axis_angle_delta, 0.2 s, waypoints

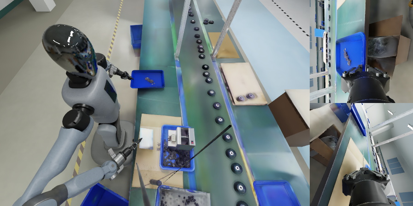R 268 -172 85, 60 73 -31, 46 0 89, 2. L 140 458 41, 78 2 -63, -63 -2 -78, 11. Camera 373 -483 1066, -1 54 -84, 100 1 0

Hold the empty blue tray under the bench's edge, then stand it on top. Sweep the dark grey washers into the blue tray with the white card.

right position: -0.4 -1.1 -1.6; rotation: -0.29 -0.92 -0.28 1.6; gripper: 0.0
left position: 6.2 0.9 0.3; rotation: 0.31 -0.73 -0.60 1.0; gripper: 0.0
